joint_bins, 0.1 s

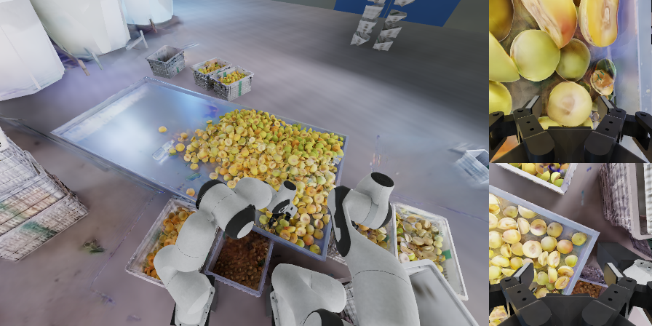R joints -12 -44 -20 -151 -14 108 22, 269 -424 717, 0 1 -100, -100 -2 0, 85. L joints -40 30 -5 -117 2 136 31, 377 -164 423, -15 12 -98, -82 53 19, 69. Camera -123 6 1545, 64 3 -76, 7 -100 2

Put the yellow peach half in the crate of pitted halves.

128 128 128 128 128 128 128 255 128 128 128 128 128 128 127 147
